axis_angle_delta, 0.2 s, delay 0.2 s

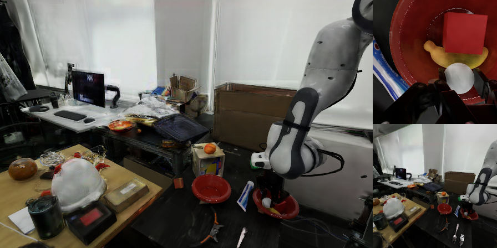R 459 -58 60, -1 -1 -100, -96 26 1, 39. Camera 252 576 620, 70 -61 -37, -66 -75 1

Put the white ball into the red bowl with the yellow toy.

position: -0.1 0.3 0.1; rotation: 0.69 -0.64 -0.34 1.1; gripper: 5.0
